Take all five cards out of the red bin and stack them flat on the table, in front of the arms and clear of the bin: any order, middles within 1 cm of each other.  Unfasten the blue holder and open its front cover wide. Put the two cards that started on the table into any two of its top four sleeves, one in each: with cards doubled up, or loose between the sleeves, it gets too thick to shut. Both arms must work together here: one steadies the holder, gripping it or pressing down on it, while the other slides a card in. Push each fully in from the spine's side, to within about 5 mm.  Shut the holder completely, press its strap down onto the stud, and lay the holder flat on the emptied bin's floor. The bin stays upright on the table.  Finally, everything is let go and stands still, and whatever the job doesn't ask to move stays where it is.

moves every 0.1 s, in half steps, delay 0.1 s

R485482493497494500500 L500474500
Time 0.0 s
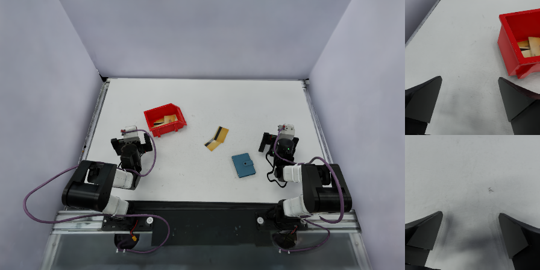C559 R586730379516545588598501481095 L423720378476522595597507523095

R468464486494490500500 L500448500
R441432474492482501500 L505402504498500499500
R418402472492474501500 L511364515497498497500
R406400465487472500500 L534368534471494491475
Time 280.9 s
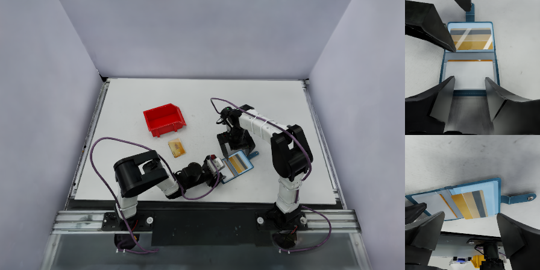C559 R540728359503600497595498531088 L524731344584531545547501412050

R506522502503466500500 L491524495497500510500
R504524495501480498500 L491524495495500509500
R502522494500486497500 L491524495495500509500
R500518494500490497500 L491524495495500509500
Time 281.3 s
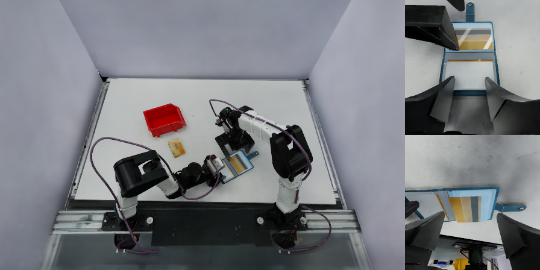C559 R541730361503600500589497545088 L524731344584531545547501412050

R501516493498490499500 L491524495495498509500
R499514492498492499500 L491524495495500509500
R499512492500492500500 L491524495495500509500
R499512492498492499500 L491524495495500509500
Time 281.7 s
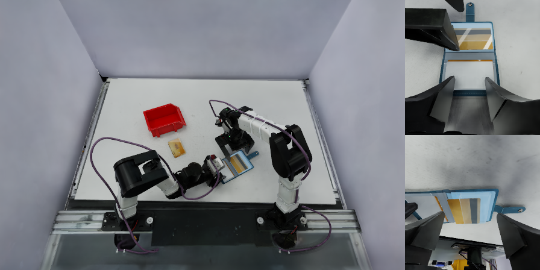C559 R541730361504600500589497546088 L524731344584531545547501412050

R499510492498492499500 L491524495495500509500
R498504496 L491524495495500509500
L491524495495500509500
L491524495495500509500
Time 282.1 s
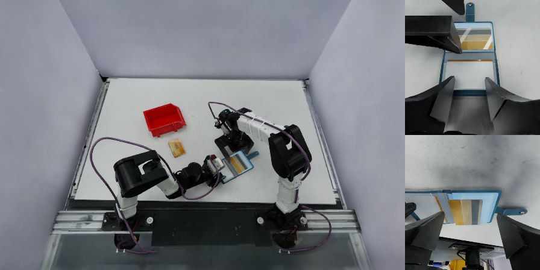C559 R540732360504600500587497549088 L524731344584531545547501412050

L491524495495500509500
L491524495495500509500
L491524495495498509500
R501506498 L491524495495500509500
R500514500 L491524495495500509500
R500520500 L491524495495500509500
R499522502 L491524495495500509500
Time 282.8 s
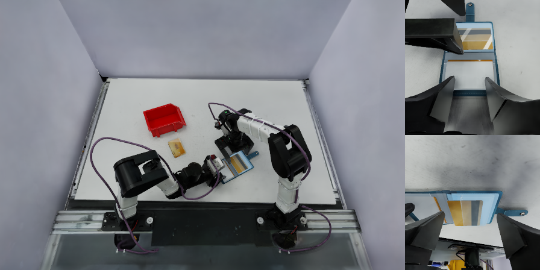C559 R541733360504600499587497549088 L524731344584531545547501412050

R500516503 L490524494495500509500
R499508504 L491524495495500509500
R499502504 L491524495495498509500
L491524495495498509500
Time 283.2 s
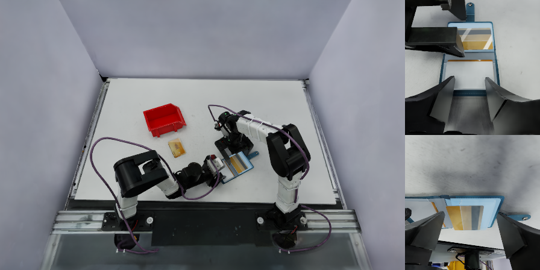C559 R541735360504600499587497549088 L524731344584531545547501412050

L491524495495500509500
L491524495497500510500
R503502503498502506500 L491524495497500510500
R507504504497502510500 L491524495495500509500
R509504505494502513500 L491524495495500509500
R509504505491502516500 L491524495495500509500
